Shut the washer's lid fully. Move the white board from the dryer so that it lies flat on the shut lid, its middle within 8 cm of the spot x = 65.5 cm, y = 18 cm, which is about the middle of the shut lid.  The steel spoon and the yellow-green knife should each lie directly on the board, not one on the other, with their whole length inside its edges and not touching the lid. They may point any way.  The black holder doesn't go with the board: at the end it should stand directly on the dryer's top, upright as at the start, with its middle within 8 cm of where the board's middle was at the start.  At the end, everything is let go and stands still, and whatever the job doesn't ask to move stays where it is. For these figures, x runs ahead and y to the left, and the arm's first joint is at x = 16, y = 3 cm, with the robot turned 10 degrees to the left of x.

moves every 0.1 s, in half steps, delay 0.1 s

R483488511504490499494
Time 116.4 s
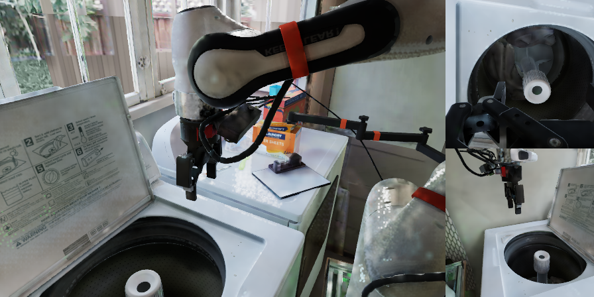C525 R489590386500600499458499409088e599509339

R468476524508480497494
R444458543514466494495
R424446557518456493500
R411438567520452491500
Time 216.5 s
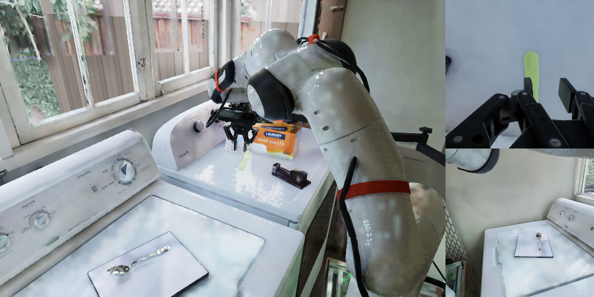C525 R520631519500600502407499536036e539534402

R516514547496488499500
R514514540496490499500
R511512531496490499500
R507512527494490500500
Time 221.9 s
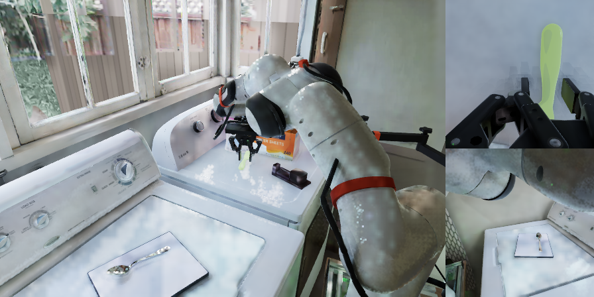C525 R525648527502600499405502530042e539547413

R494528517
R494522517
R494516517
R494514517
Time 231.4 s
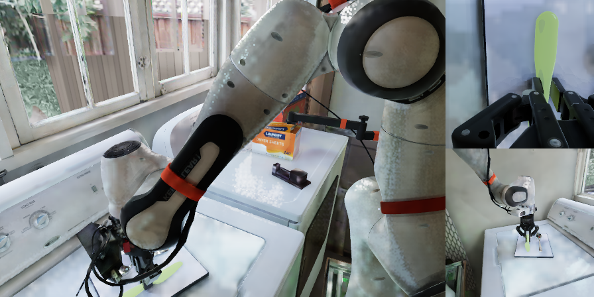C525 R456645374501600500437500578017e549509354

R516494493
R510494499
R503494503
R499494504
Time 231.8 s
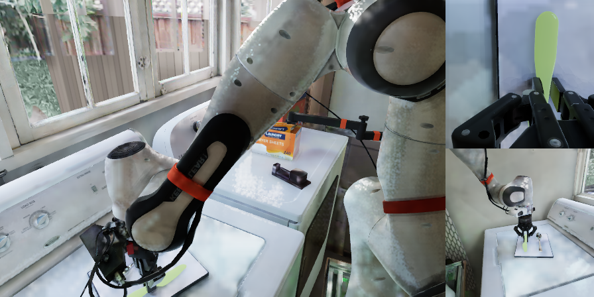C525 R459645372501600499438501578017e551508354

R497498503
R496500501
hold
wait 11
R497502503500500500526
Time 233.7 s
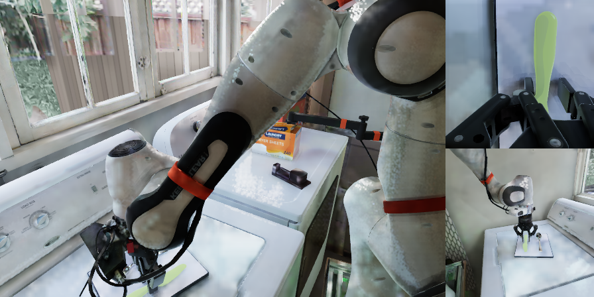C525 R458644373500600500438500578042e551508354

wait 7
R501466501
R501432501
R503388500
R510354501
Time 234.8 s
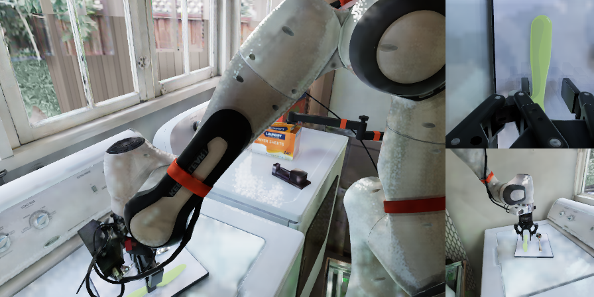C525 R456640373499600499438500578042e554507354

R514378503
R517418503
R521462504
R521490504503500494500
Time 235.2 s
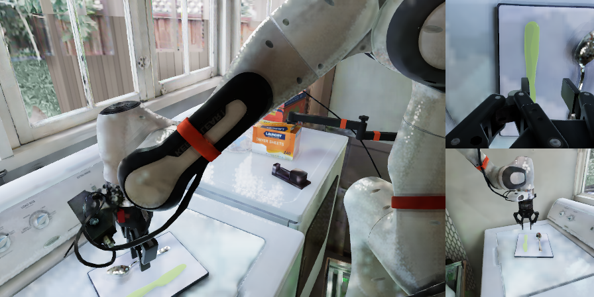C525 R456625372497600498438500578042e562506355

R520500503504500493500
R520500503504500493500
R514498503
R510496501
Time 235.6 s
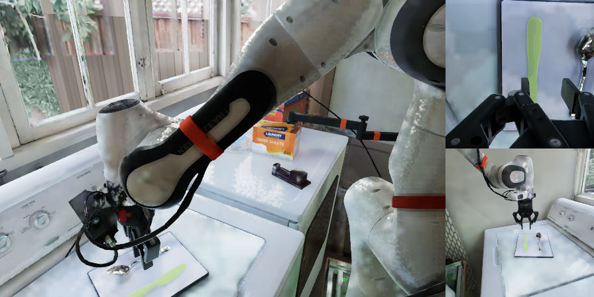C525 R457625373500600500437500578042e563505355

R506496503
R503494500
R501494499
R501496499
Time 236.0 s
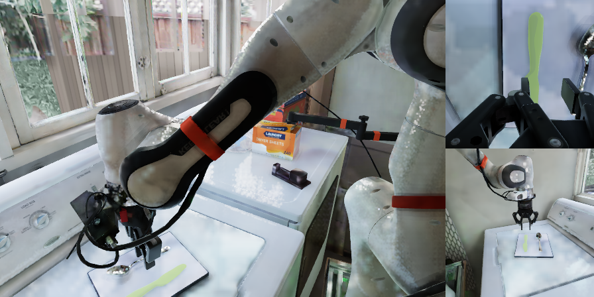C525 R458625373501600500438500578042e563505355

hold
hold
hold
hold
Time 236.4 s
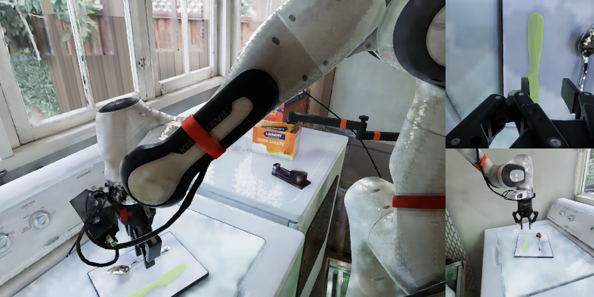C525 R458624373501600500438500578042e563505355

hold
hold
hold
hold
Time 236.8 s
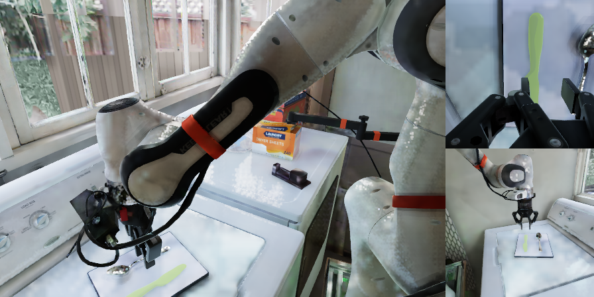C525 R458625373501600500438500578042e563505355

hold
hold
hold
hold
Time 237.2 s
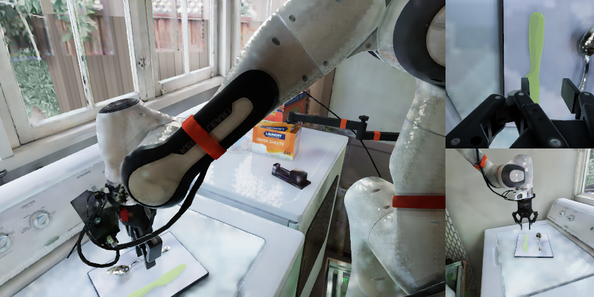C525 R458625373501600500438501578042e563505355

hold
hold
hold
hold
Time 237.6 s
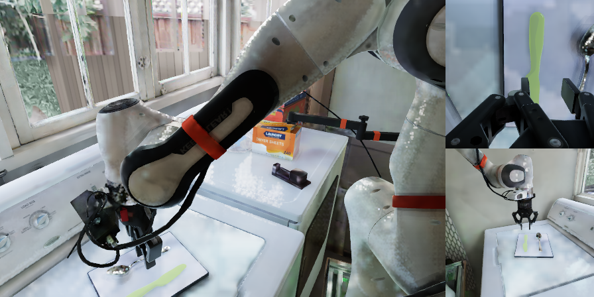C525 R458625373501600500438501578042e563505355

done
